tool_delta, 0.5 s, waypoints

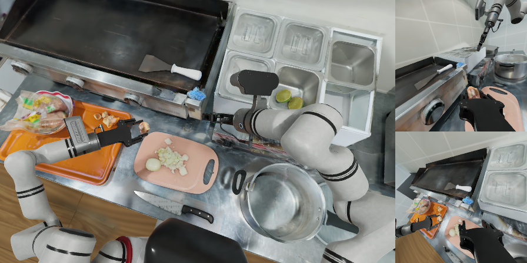R 52 572 267, -39 80 45, 92 35 17, 57. L -192 679 271, 82 37 43, 37 22 -90, 40. Camera 901, 0 93 36, 100 0 0

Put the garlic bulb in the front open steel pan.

R489453512512497495501 L586522545482523526494
